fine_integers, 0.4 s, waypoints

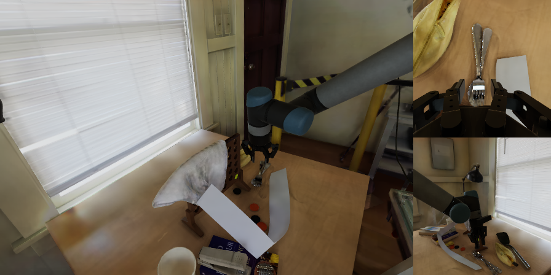R 519 -304 108, -5 -24 -97, -98 22 0, 39. Camera 567 374 581, 20 -86 -48, -98 -17 -10
51888,-30358,10754,18437,-22964,2274,3939

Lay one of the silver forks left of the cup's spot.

51900,-30706,2742,18826,-22701,2236,3956
